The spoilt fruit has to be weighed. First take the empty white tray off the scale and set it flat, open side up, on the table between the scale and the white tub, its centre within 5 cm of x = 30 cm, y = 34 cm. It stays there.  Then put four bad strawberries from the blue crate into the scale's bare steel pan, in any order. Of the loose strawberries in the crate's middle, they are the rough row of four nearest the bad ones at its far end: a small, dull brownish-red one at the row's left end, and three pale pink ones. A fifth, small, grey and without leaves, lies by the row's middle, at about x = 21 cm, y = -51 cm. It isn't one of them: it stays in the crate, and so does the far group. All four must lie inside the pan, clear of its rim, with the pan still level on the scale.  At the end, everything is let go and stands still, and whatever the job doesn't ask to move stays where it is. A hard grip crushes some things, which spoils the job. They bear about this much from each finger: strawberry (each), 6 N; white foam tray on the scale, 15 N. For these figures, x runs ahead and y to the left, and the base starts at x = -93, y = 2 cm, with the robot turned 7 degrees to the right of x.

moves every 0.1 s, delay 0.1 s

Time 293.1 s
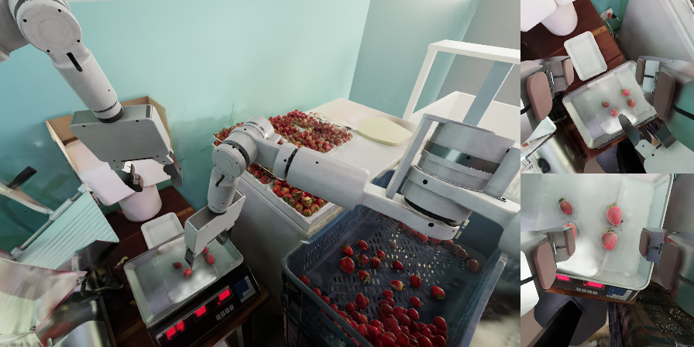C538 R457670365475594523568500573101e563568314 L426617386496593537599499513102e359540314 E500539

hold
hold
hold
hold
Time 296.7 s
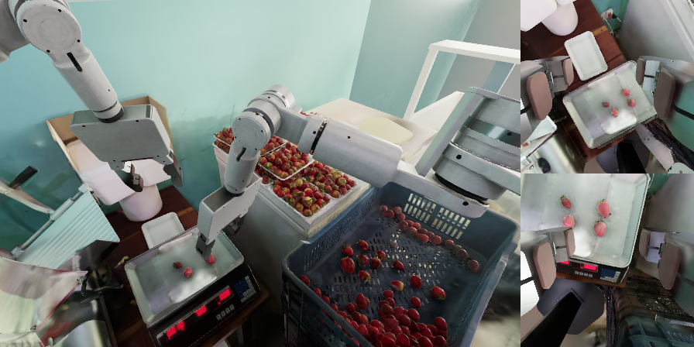C538 R473648364475594522569501573101e576558318 L427615385496593537599499513102e360538314 E500539

R505495502
hold
hold
hold
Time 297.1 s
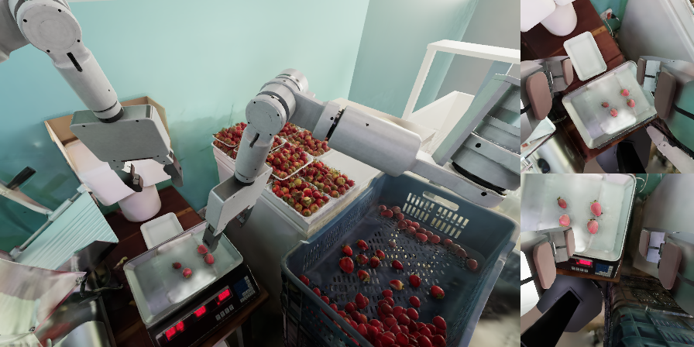C538 R473648365475594523569501573101e580558320 L426617386496593537599499513100e360540314 E500539

hold
hold
hold
hold
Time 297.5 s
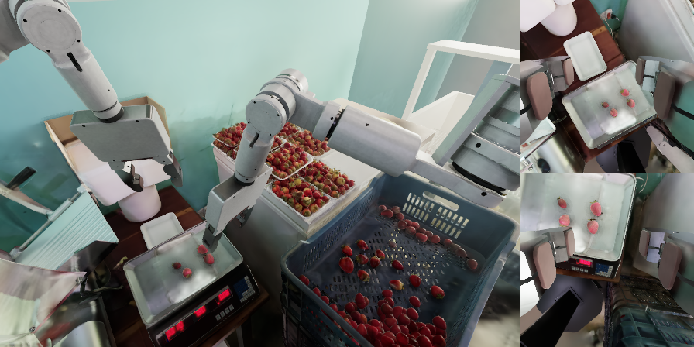C538 R473648365475594523569501573101e579558320 L426617386496593537599499513102e360540314 E500539

hold
hold
hold
hold
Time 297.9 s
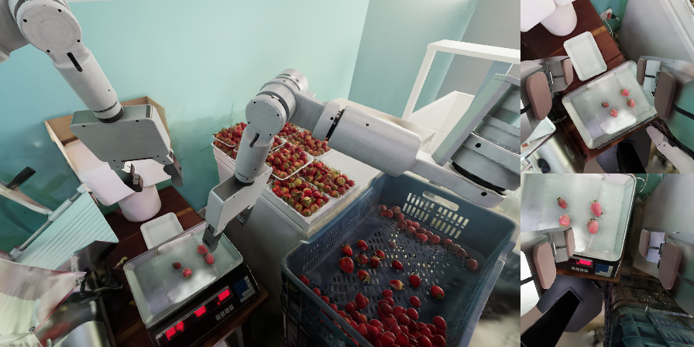C538 R473648365475594523569501573101e579558320 L426617386496593537599499513100e360540314 E500539

hold
hold
hold
hold
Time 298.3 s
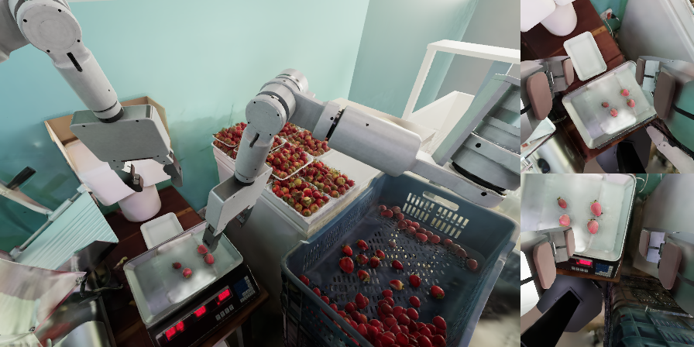C538 R473648365475594523569501573101e579558320 L426617386496593537599499513101e360540314 E500539

hold
hold
hold
hold
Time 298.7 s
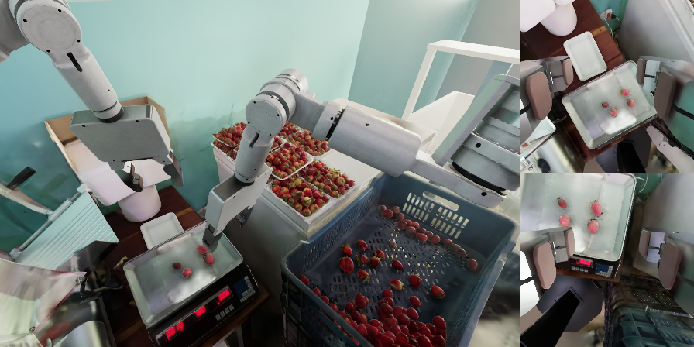C538 R473648365475594523569501573101e579558320 L426617386496593537599499513102e360540314 E500539

hold
hold
hold
hold
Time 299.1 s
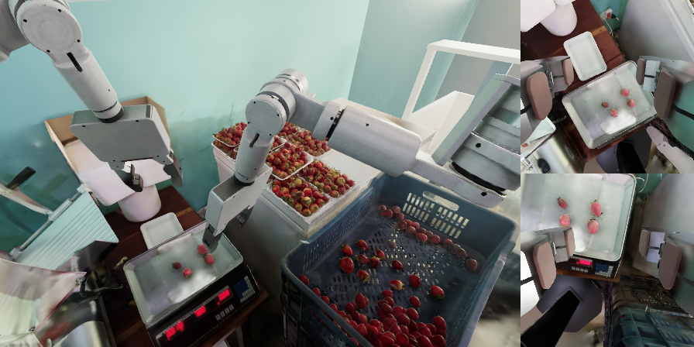C538 R473648365475594523569501573101e579558320 L426617386496593537599499513100e360540314 E500539

hold
hold
hold
hold
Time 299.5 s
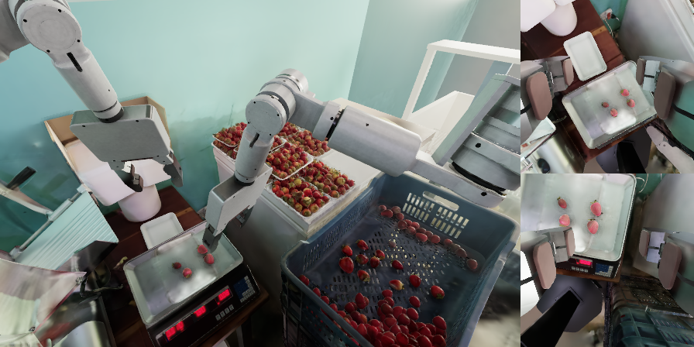C538 R473648365475594523569501573101e579558320 L426617386496593537599499513102e360540314 E500539

hold
hold
hold
hold
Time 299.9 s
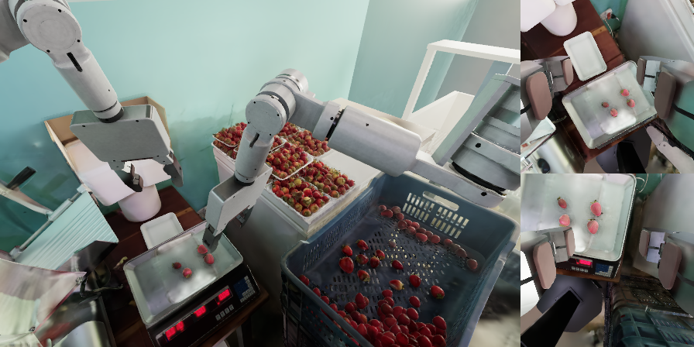C538 R473648365475594523569501573101e579558320 L426617386496593537599499513100e360540314 E500539

hold
hold
hold
hold
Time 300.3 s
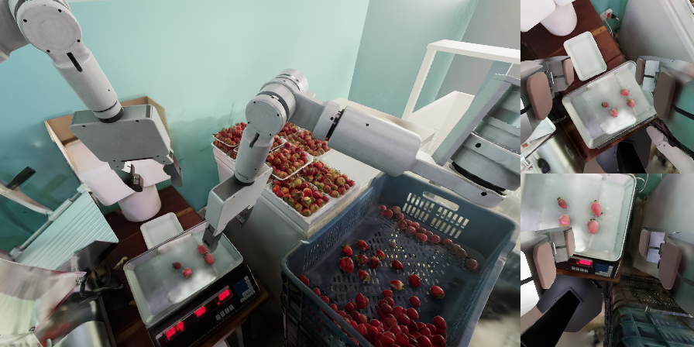C538 R473648365475594523569501573101e579558320 L426617386496593537599499513102e360540314 E500539

hold
hold
hold
hold
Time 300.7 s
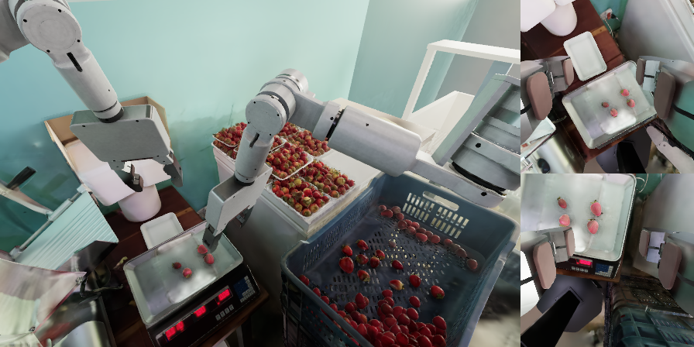C538 R473648365475594523569501573101e579558320 L426617386496593537599499513100e360540314 E500539

done
